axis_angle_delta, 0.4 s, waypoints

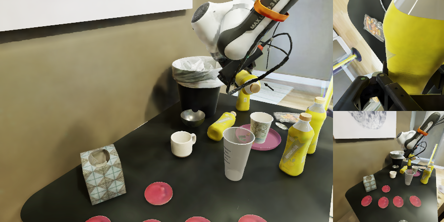R 528 -211 272, -20 -63 -75, 56 55 -62, 61. Camera 219 573 564, 61 -65 -46, -75 -66 -5

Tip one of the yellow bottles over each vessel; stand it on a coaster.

position: -1.5 6.7 1.5; rotation: -0.76 -0.20 -0.62 8.9; gripper: 2.1
